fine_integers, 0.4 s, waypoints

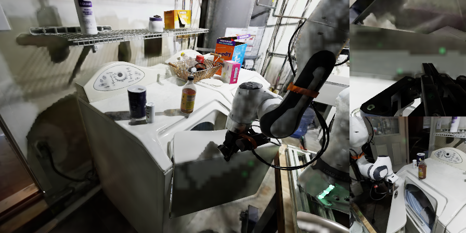R 349 43 -97, 1 -2 -100, 63 78 -1, 0. Camera 349 637 435, 34 -78 -53, -90 -43 5
34862,4253,-9742,10460,29414,-301,11

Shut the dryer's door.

39147,1079,-10353,8227,30079,-244,4
